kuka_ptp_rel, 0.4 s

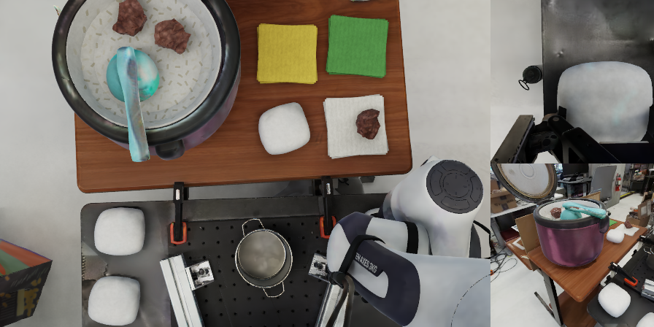R joints -42 20 3 -152 -30 162 -13, 280 -222 -1, -20 -1 -98, -5 100 0, 71. Camera 328 50 1003, 7 -2 -100, 0 -100 2

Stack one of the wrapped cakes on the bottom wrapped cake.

PTP_REL {A1 -0.76, A2 -8.14, A3 2.51, A4 -1.62, A5 7.38, A6 -6.03, A7 -5.96}
